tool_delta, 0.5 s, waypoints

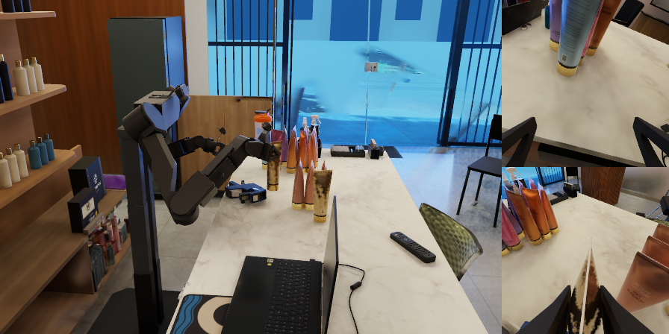R 94 553 1662, 71 41 57, 62 1 -79, 30. L -87 681 2032, 92 37 -7, 4 -30 -95, 100. Camera 759, 0 34 94, 100 0 0

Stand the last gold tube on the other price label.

R477609424466504513470 L500500500
